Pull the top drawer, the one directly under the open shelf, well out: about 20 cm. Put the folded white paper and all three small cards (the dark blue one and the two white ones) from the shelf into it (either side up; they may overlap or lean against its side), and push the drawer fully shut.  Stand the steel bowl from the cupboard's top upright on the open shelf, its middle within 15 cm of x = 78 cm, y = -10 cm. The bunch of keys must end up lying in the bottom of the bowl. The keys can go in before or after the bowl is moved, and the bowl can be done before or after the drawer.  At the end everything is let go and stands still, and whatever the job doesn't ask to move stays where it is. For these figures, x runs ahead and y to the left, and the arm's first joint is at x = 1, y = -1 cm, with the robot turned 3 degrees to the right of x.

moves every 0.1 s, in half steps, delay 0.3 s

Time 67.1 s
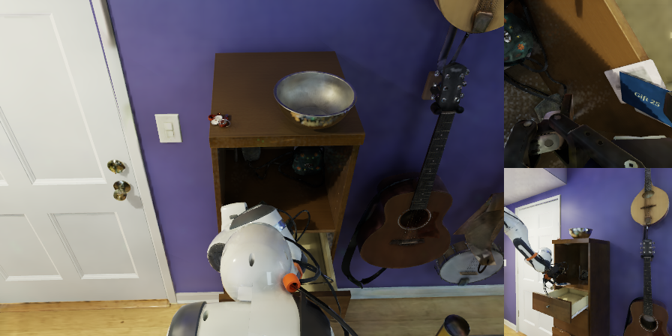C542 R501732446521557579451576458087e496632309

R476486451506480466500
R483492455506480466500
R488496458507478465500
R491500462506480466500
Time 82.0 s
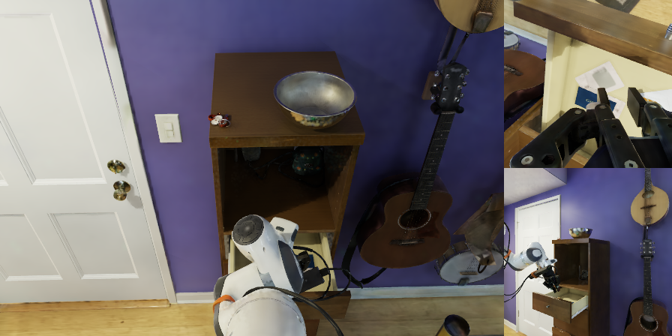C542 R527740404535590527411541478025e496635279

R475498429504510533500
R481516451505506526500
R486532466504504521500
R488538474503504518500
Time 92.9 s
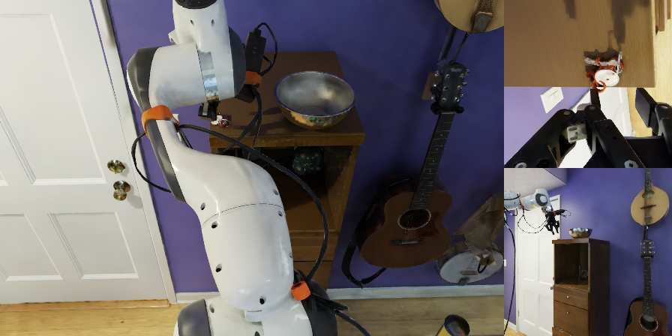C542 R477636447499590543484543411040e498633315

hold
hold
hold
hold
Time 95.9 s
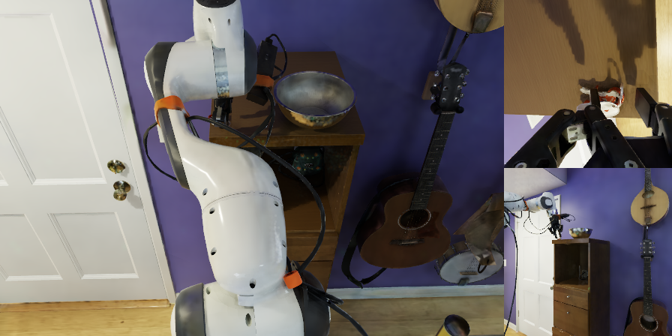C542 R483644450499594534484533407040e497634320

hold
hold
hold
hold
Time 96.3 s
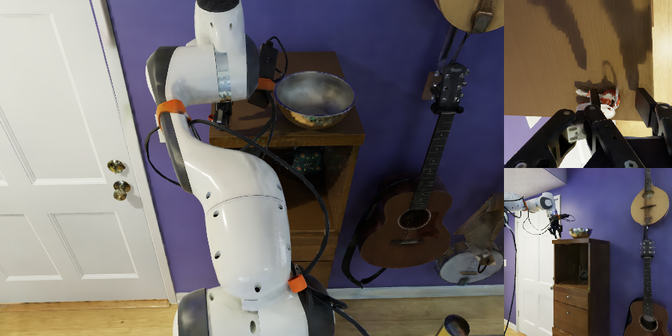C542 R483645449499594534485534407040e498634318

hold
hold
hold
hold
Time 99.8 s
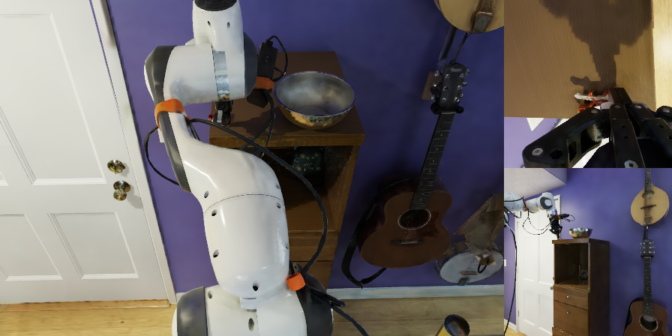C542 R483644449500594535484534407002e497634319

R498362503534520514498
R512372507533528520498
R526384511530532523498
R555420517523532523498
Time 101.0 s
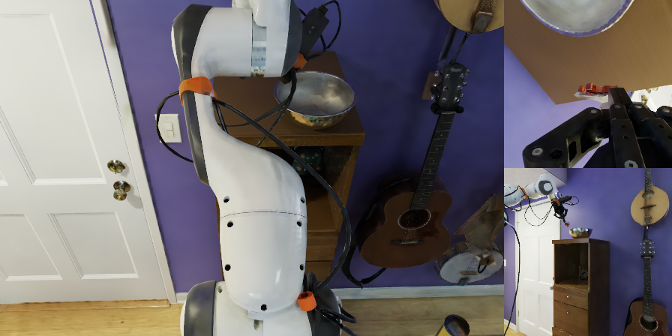C542 R500611451496581559446548431002e500634320

R594494531509526524498
R594496531508528526498
R583494529507524523498
R570508528502528524498
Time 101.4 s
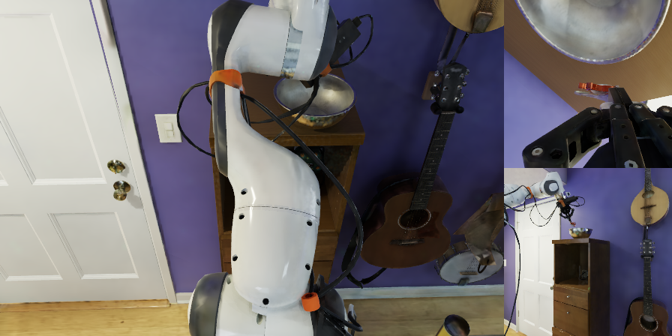C542 R514612454493579561433542439002e502634321

R555522524494532525498
R541538520489536526498
R530550516484538526498
R526558511482540526498
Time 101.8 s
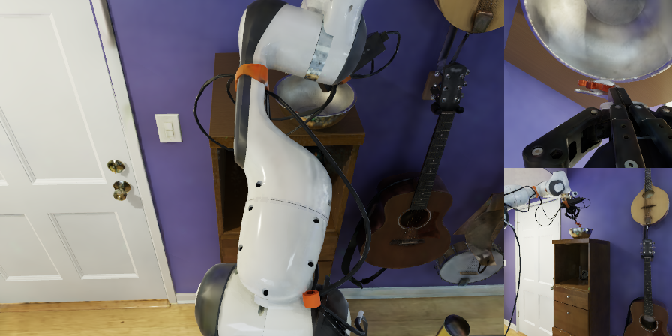C542 R525614457491577563420532449002e504635323

R524560507481540528498
R527562502481538528498
R527562498481536528498
R525556485479526520498
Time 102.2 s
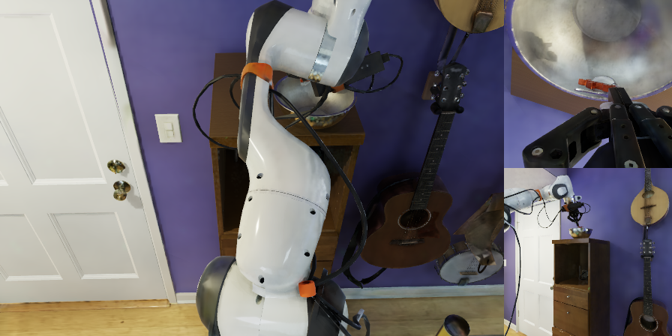C542 R528622459492581558409517463002e504636327

R522548476480518514498
R518530478486510508498
R515520476486506503498
R515518476487502502498
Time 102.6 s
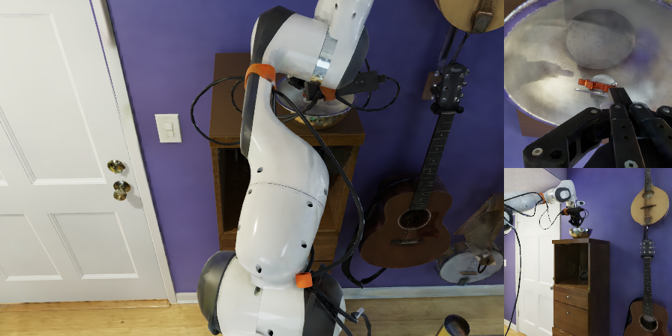C542 R531631459492587549403504478002e504637330

R515516479487502499498
R517510487489502498498
R518510490490502497498
R517510491490502497498
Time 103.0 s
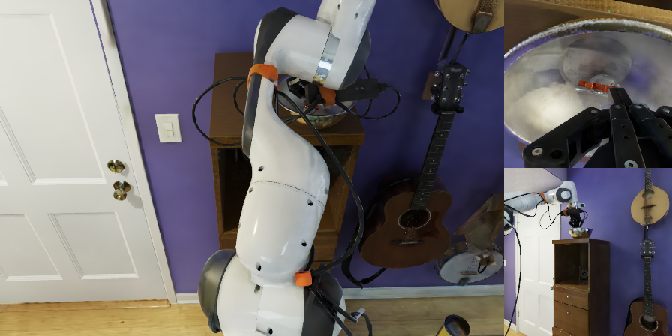C542 R531636455491590543402500480002e504637330

R517516491489502495498
R518520490488502497498
R517520491489502495498
R517518499492502498498
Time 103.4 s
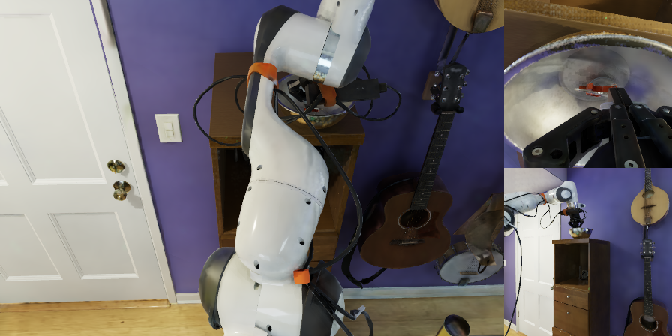C542 R531637453492592539402499480002e504638332

R516506500
R517498499
R516494496
R516494496
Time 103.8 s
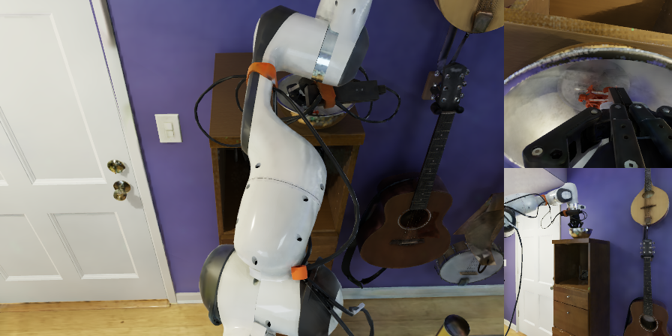C542 R531640452492594534402499481002e504639334

R513496498
R509498501
R503500502
hold
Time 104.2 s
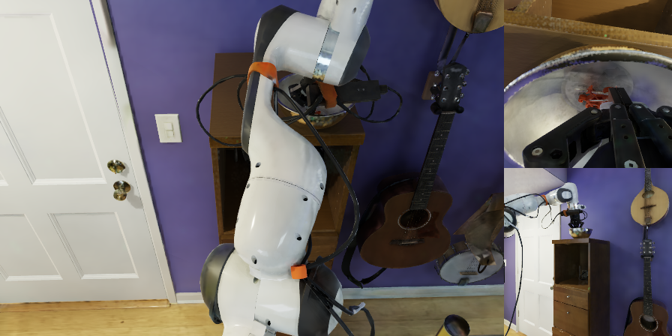C542 R533640452493594534402499482002e504639334

hold
hold
hold
hold
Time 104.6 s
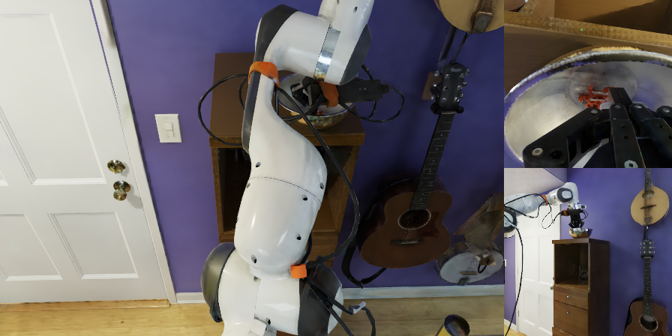C542 R534639452494594534402500482002e504639335

hold
hold
hold
hold
R500500500500500500540
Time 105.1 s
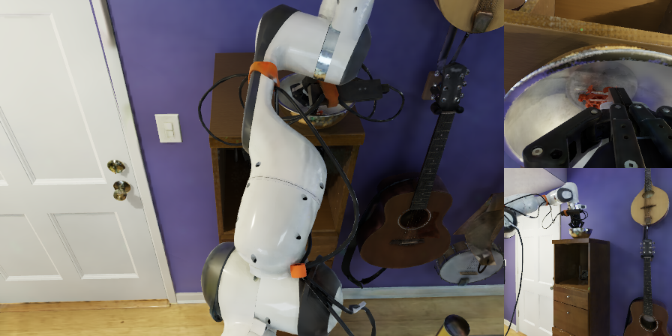C542 R534640452493594534402500482002e504639335

R500500500500500500540
R500500500500500500540
R500500500500500500531
R500500500500500500521
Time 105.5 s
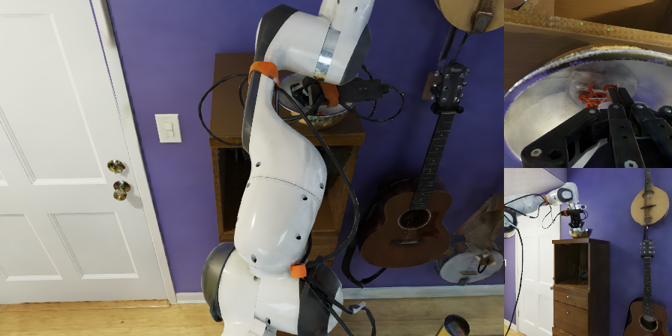C542 R534639452493594534402500481010e504639335

R500500500500500500512
hold
hold
hold
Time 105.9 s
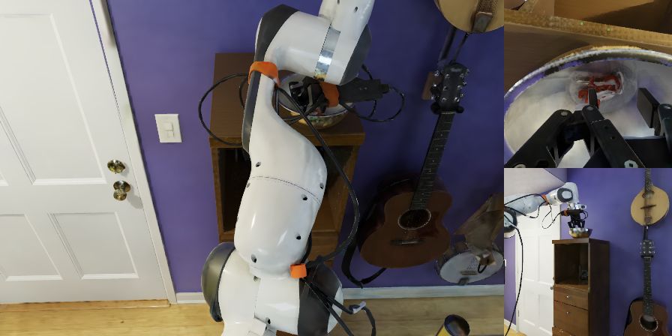C542 R534639452493594534402500481043e504639335

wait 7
R499480495507498500500
R498458492512498500500
R495446485516490493500
R491442483515482486500
R486450480513474478500
R483458478510470468500
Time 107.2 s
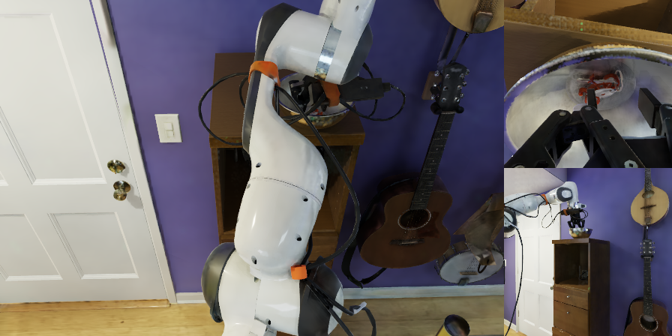C542 R534638451493594535402500481046e504639335

R480464479508466463500
R478468478508464463500
R480478476505462465500
R482486472502462466500
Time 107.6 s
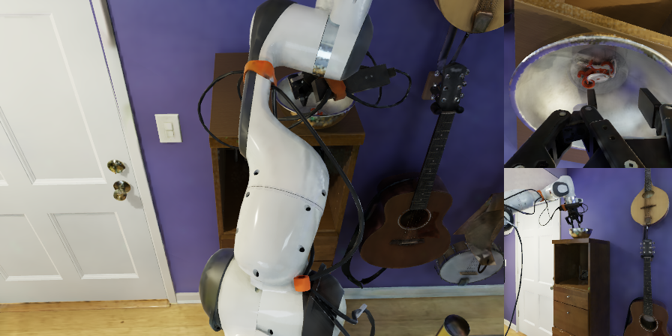C542 R533629448498591541406512469046e504637330

R483496471498460468500
R480504471494458468500
R478508470494458468500
R479510469492458467500
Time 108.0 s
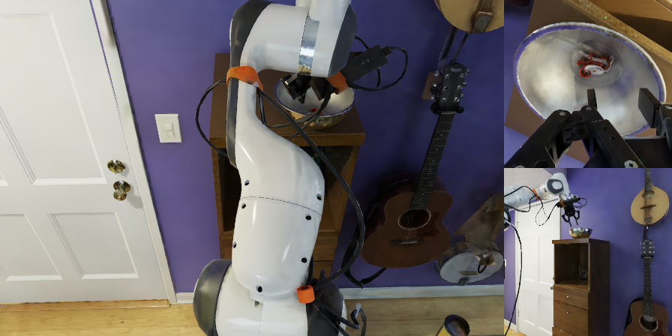C542 R530624444506590542416528453046e503636325

R477510468491460469500
R479510469493464473500
R483510471494470475500
R484510472495472478500
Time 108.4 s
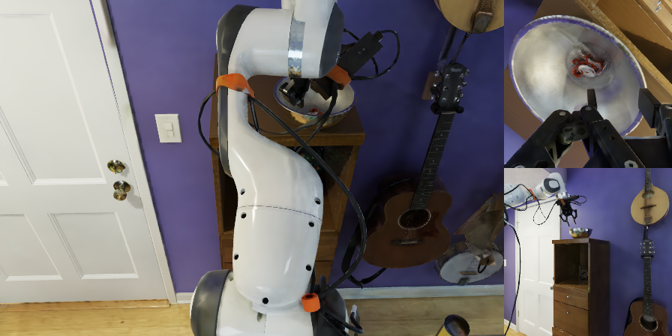C542 R528623441512591540432537437046e503634321

R485510475494474480500
R486510477494474480500
R486510480495478481500
R489510484497484486500
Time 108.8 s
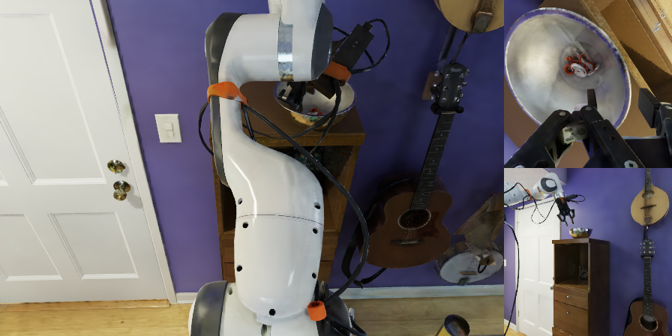C542 R526623437516591539446541426046e503634317

R491508488499490490500
R494508491500494493500
R495508492500496493500
R494506494501496494500
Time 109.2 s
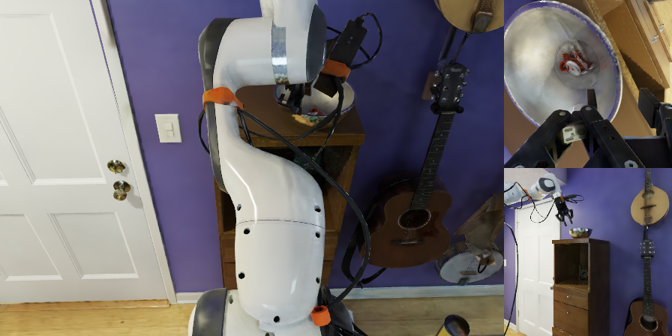C542 R525623436518591538456542421046e503633315

R494506494501498494500
R493504496
R496504500
R498502503
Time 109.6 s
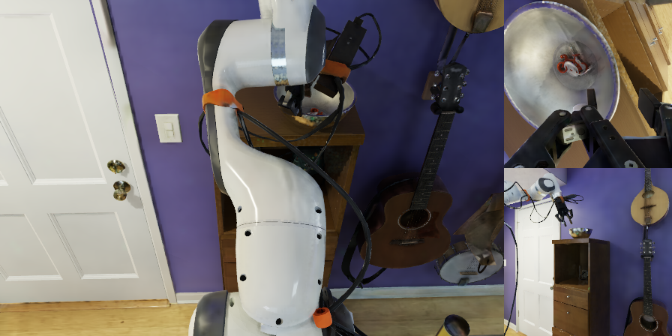C542 R525624435519591538458542420046e504633313

hold
hold
hold
hold
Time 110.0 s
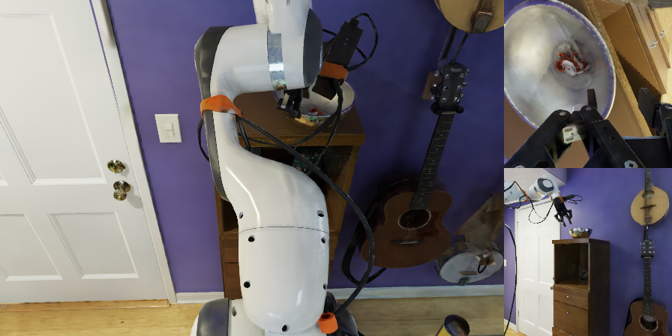C542 R524624434520590539460543419046e504633311

R504516512
R507532519
R509534520
R511538516
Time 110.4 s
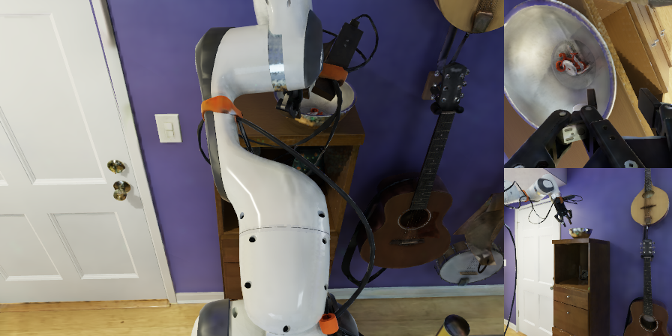C542 R524625434520590539459544420046e504633311

R513534513
R515530509
R516522505
R514518504
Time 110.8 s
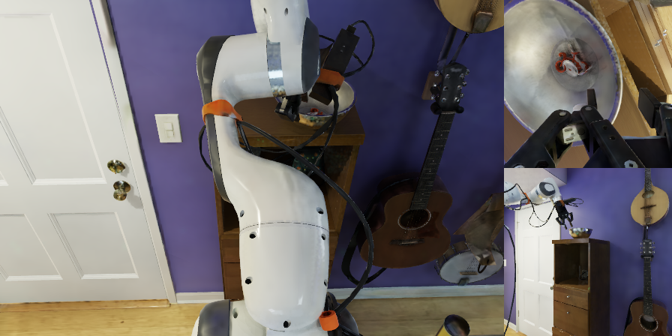C542 R524629438520590539459544420046e505633310

R514516504
R514518504
R516518505
R516520505
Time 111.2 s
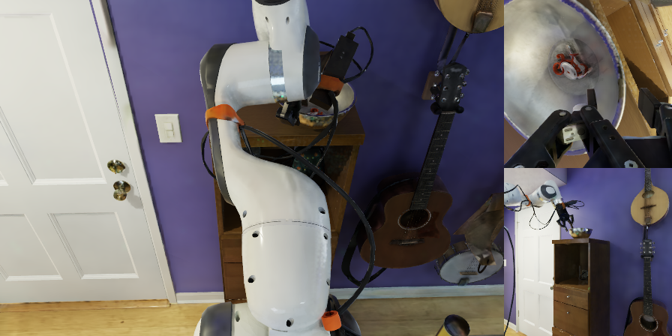C542 R525633439520590539459544420046e505633310

R516514505
R515508502
R514504499
R513500498
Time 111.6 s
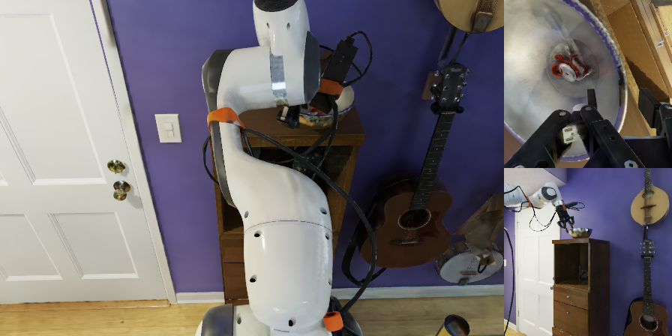C542 R525636440520590539459544420046e506633309

R513500498
R513500498
R509500501
R504500500
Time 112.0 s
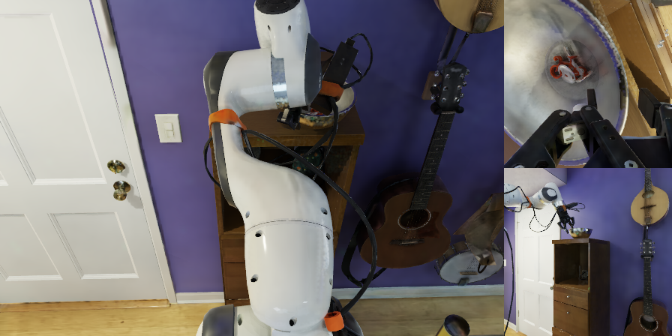C542 R526636440520590539459544420046e506633308

hold
hold
hold
hold
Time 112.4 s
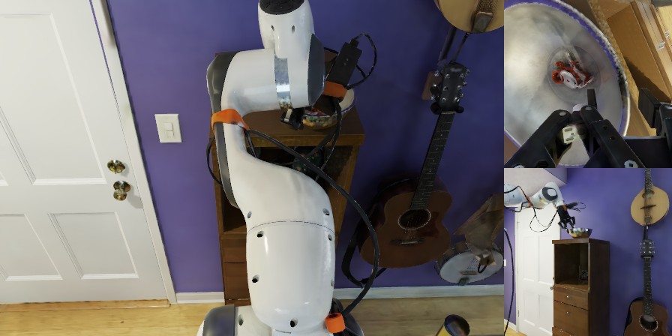C542 R527636440520590539458544421046e506633308

R499500502500498500460
R497500501500498500460
R497500501499498502460
R497500501499498502468
R497500501499498502478
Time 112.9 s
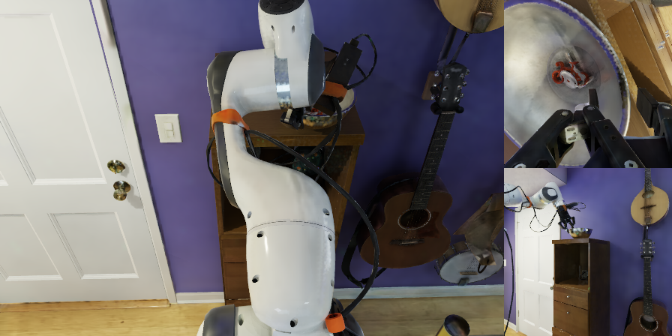C542 R527636440520590539458544421037e506633308

R497500501499498502488
R499498502500500500490
R499496502500500500490
R499496502500500500490
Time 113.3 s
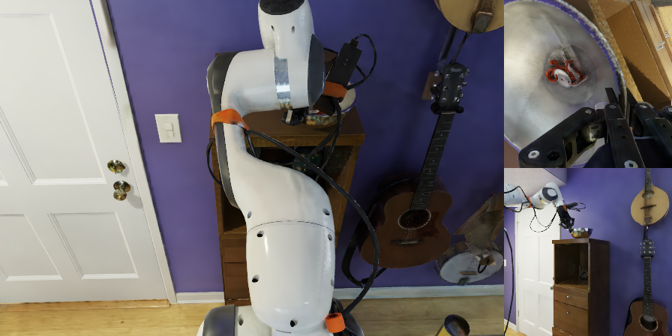C542 R527637440520590539458544420010e506633308

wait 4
R499476490
R501456479
R497450451500496500490
R492452428500492500490
R490468431500492500490
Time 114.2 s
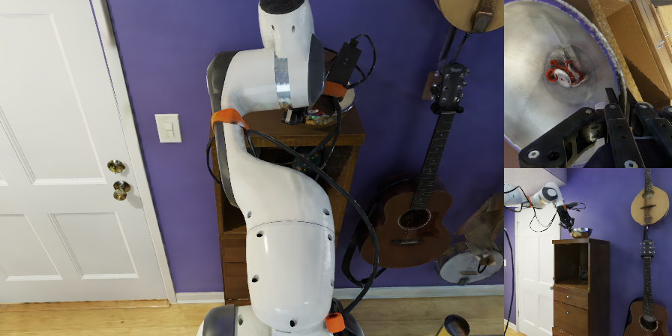C542 R527636440520590539459544420010e506633308

R490480417500490500490
R491492406499488497490
R492504394499488497490
R494510410499490495490
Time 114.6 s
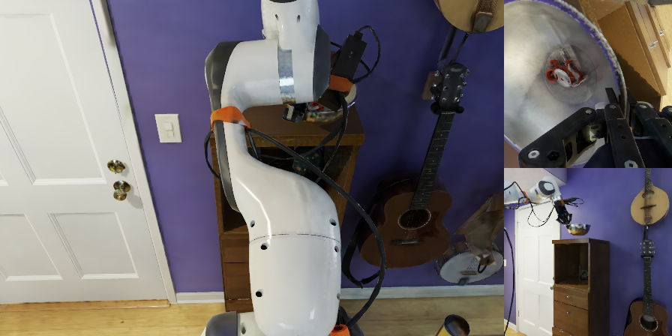C542 R526629433517590540461543419010e507633305

R494512405500490496490
R495514401500488493490
R493516393500488493490
R496516406500490493490
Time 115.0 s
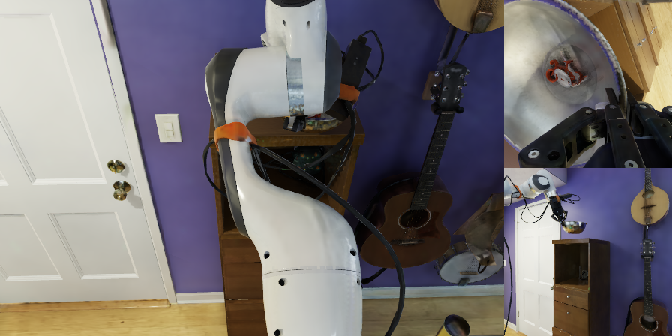C542 R524627421514590541465543417010e511633295

R497516405501490494490
R498520403502488492490
R498522396502486492490
R501520417502490492490
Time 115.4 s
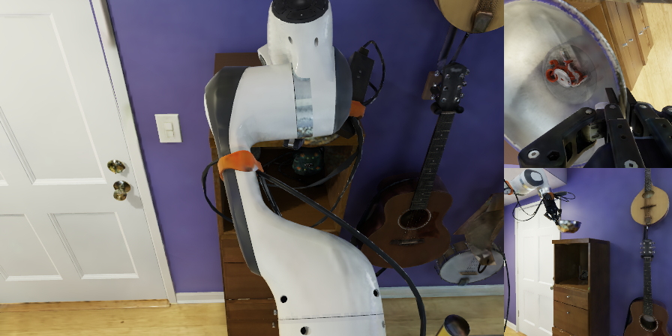C542 R521627409511591541470542415010e515636285

R503540422502490492490
R503562429501488491490
R505566442501490491490
R506582459501490491490
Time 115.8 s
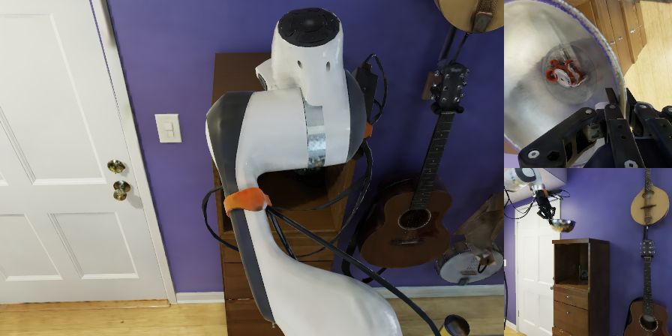C542 R520627397507590542476543413010e519639274

R506594475503488490490
R507606488505488491490
R508590495507490492490
R509592496507490492490
